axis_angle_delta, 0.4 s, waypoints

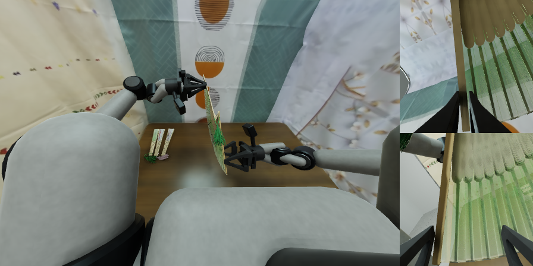R 281 -28 192, -10 99 0, 85 9 -51, 74. L 479 42 359, 10 -99 0, 37 4 -93, 10. Base. Camera 63 58 533, 70 0 -72, -1 -100 0

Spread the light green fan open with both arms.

right position: -0.9 0.0 -0.5; rotation: -0.24 0.81 0.54 1.8; gripper: 8.9
left position: 0.5 0.1 0.8; rotation: -0.27 -0.75 0.60 1.3; gripper: 0.0
base: 0.0 0.0 0.0
